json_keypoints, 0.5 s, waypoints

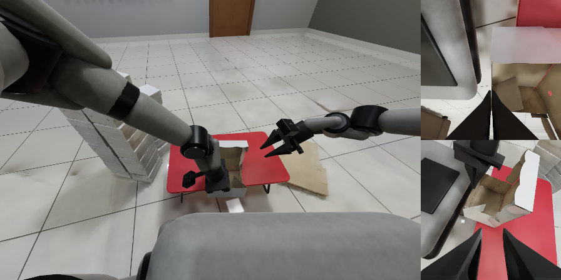R 373 -125 176, -9 75 -66, 93 30 22, 28. L 298 10 74, -2 -35 -94, 100 0 -2, 1. Base. Camera 63 60 542, 70 -1 -71, -1 -100 0
{"right": {"points": [384.1, -214.9, 254.2, 351.1, -132.1, 170.4, 395.5, -117.6, 180.8]}, "left": {"points": [300.2, 51.9, 186.1, 308.6, 9.9, 73.5, 287.4, 10.0, 73.9]}, "base": [0.0, 0.0, 0.000]}

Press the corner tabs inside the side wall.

{"right": {"points": [358.8, -199.5, 269.5, 335.5, -141.9, 163.9, 375.0, -116.8, 180.6]}, "left": {"points": [302.2, 54.5, 185.9, 310.1, 12.3, 73.5, 290.1, 12.3, 73.8]}}
